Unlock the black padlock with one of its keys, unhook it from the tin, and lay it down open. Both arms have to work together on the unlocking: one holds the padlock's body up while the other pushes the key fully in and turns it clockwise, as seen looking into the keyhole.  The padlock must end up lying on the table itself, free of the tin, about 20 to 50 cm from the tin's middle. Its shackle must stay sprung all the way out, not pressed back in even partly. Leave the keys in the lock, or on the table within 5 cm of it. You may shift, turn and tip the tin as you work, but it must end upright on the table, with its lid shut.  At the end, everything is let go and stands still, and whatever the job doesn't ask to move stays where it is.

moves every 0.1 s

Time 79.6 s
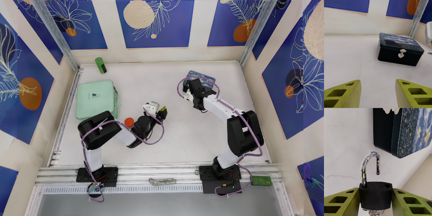C559 R556714389533578553537438569031 L494706379547510587587478455034

R524504456476500513490
R524496452476500513490
R514494460481498511490
R510492460481498511490
R510491458481498512490
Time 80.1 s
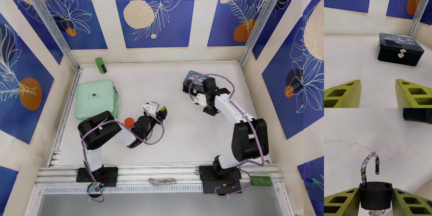C559 R566716375523592531546462580031 L494706379547510587587478455034

R510490463484498511490
R511499461482498511490
R510509460481498512490
R507511465482499511490
R506520464482499511490
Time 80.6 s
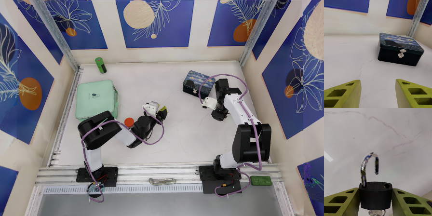C559 R573716367516597518550477584031 L494706379547510587587478455034

R504530461480498511490
R505538458478499512490
R493540471482499510490
R480540485488498508490
R477529495494499507490
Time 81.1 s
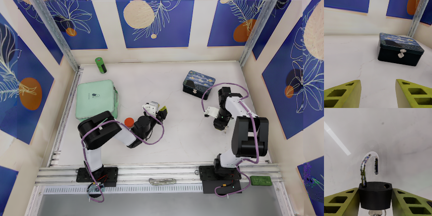C559 R575730357508600499550496587031 L494706379547510587587478455034

R472527502497500506490
R472525504498502505490
R476522501497503504490
R476519498496503504490
R476514497497504504490
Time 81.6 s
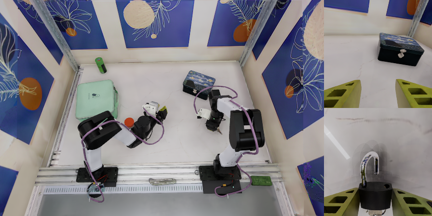C559 R566737360507600501548496588031 L494706379547510587587478455034

R478511496496503504490
R480509495495504504490
R483507495495504504490
R483505496495503504490
R484504498495503504490
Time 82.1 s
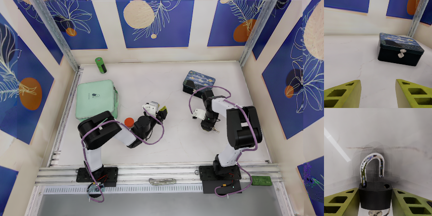C559 R561740360507600501548496588031 L494706379547510587587478455034

R485502500496503504490
R487501501496503504490
R488501501497503504490
R488503501497502504490
R488504501496502503490
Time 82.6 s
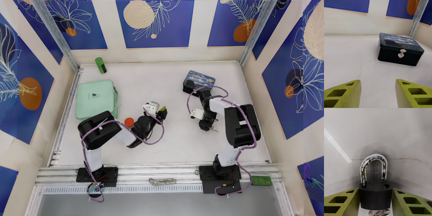C559 R559741361507600501549496587031 L494706379547510587587478455034

R490503500496502503490
R492502499496502503490
R493500499497502504490
R494499498497502504490
R494500498497502504490
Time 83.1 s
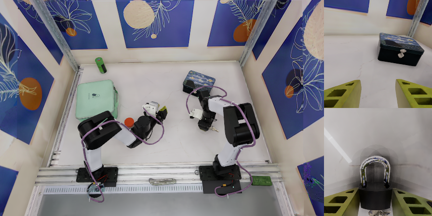C559 R558741362507600500549496587031 L494706379547510587587478455034

R493500498497502503490
R495500498497501503490
R496499497497501502490
R498499496497500501490
R500500495497500500490
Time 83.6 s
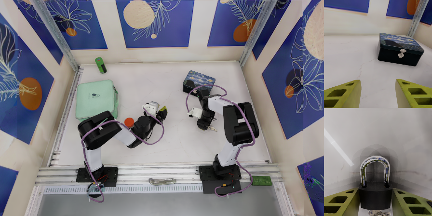C559 R556741363503600500550498586031 L494706379547510587587478455034

R501500494497500499490
R502500493497500499490
R501500495
R501500497
hold
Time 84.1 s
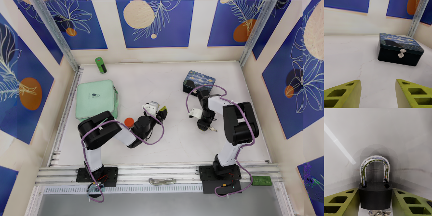C559 R556741361504600497551500586031 L494706379547510587587478455034

hold
hold
hold
R500500500500500500532
R500500500500500500532
R500500500500500500527
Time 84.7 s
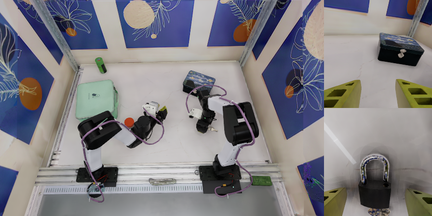C559 R556741361504600497551501586061 L494706379547510587587478455034

hold
hold
hold
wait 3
R500486500
R500472499
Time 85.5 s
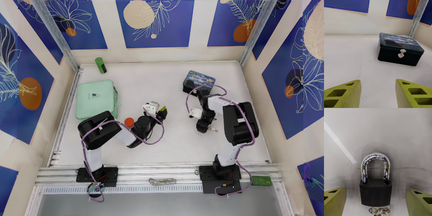C559 R556741361504600497551501586061 L494706379547510587587478455034

R501461494
R502454487
R503452479
R504453476
R504468480
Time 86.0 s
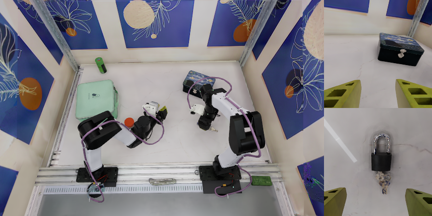C559 R556725358503600498550500586061 L494706379547510587587478455034

R503482486
R502493491
R501495495
R501496498
R501496499
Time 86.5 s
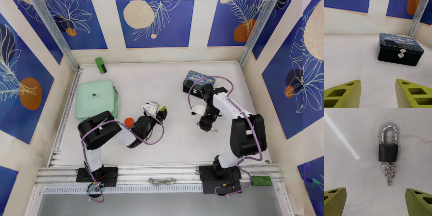C559 R557722356504600495550502586061 L494706379547510587587478455034

R500496500
R500496500
R500498500
R500499500
hold
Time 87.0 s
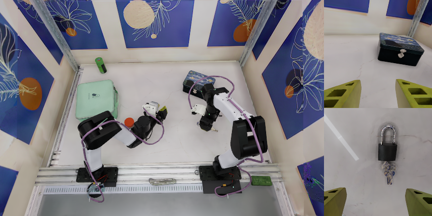C559 R557721356504600497551501586061 L494706379547510587587478455034

hold
hold
hold
hold
hold
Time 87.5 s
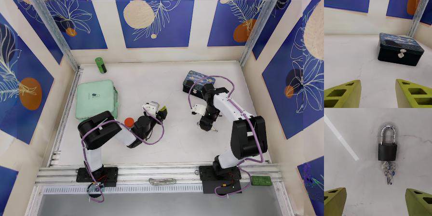C559 R557721356504600497551501586061 L494706379547510587587478455034

hold
hold
hold
hold
hold
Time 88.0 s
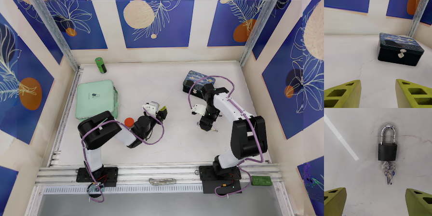C559 R557721356504600497551501586061 L494706379547510587587478455034

done
